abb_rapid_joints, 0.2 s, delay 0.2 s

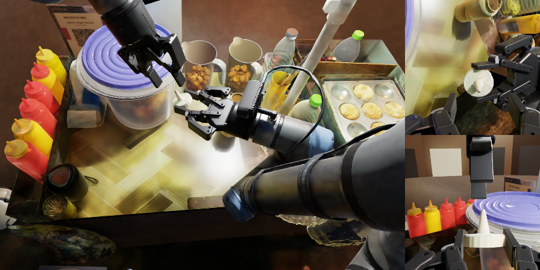R joints -49 -114 -138 67 118 -3, 410 46 273, 36 93 -8, 93 -36 0, 45. L joints -86 -86 -96 -101 63 28, 419 77 327, -19 -47 -86, -31 -81 50, 59. Camera 56 24 743, 50 -4 -87, 2 -100 6
T_ROB_R: MoveAbsJ [-48.6,-113.6,-138.2,66.8,117.5,-3.2], vmax, fine, tool0;
T_ROB_R: g_MoveTo 45.2;
T_ROB_L: MoveAbsJ [-85.9,-86.5,-96.5,-101.2,63.3,27.9], vmax, fine, tool0;
T_ROB_L: g_MoveTo 59.4;

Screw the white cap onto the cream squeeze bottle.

T_ROB_R: MoveAbsJ [-48.6,-113.4,-138.2,66.9,117.5,-3.2], vmax, fine, tool0;
T_ROB_R: g_MoveTo 5.2;
T_ROB_L: MoveAbsJ [-87.0,-86.4,-99.4,-97.3,62.9,26.4], vmax, fine, tool0;
T_ROB_L: g_MoveTo 59.5;
